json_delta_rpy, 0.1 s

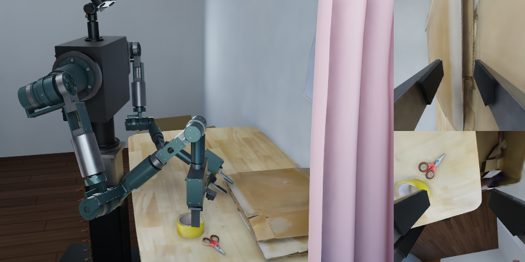R 428 -424 173, -1 -1 -100, 0 -100 1, 80. L 506 -16 56, 83 -10 -54, -55 -17 -82, 41. Camera 534 -1433 807, -10 93 -34, 99 11 0

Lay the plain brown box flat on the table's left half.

{"left": {"position": {"x": 6.5, "y": 1.2, "z": -3.4}, "grip": 0.50}}
